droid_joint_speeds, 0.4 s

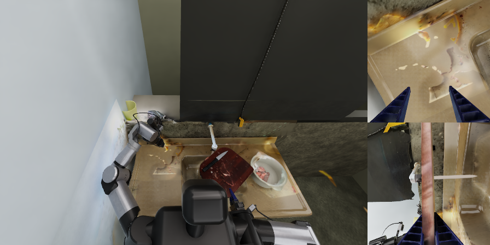R joints 13 -85 76 -136 -72 -86 -48, 231 -271 248, 100 8 4, 4 3 -100, 15. L joints -87 59 -43 -76 81 95 76, 524 200 333, 34 -15 -93, -41 -91 0, 59. Camera -76 64 1216, 68 -4 -73, -3 -100 3

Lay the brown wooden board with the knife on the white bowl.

[0.90, -0.23, -0.93, 0.19, -0.10, -0.14, 0.57, 1.00, 0.00, 0.00, 0.00, 0.00, 0.00, 0.00, 0.00, 0.42]
